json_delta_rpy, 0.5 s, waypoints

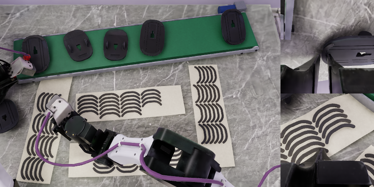R 269 235 20, 55 76 -34, 82 -57 5, 0. L 327 435 19, -28 -18 -95, -80 -51 33, 14. Camera 2 -5 863, 39 -1 -92, 3 -100 2

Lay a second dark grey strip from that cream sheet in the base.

{"right": {"position": {"x": -1.0, "y": -3.6, "z": -6.7}, "rotation": {"roll": -1.5, "pitch": 0.7, "yaw": -0.4}}, "left": {"position": {"x": 10.4, "y": -22.9, "z": 75.2}, "rotation": {"roll": 5.4, "pitch": -10.4, "yaw": 8.4}, "grip": 0.23}}
